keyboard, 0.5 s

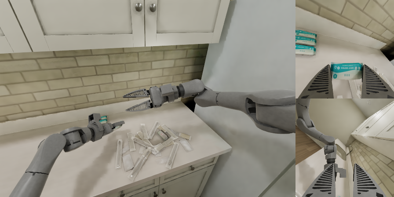R -96 297 466, -97 13 -21, -23 -70 67, 56. L -210 558 599, 30 54 79, 87 -49 1, 94. Base. Camera 651, 0 50 86, 100 1 0

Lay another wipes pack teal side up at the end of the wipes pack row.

R> z2 L> a85 f24 w14 k7 q10 j19 x6
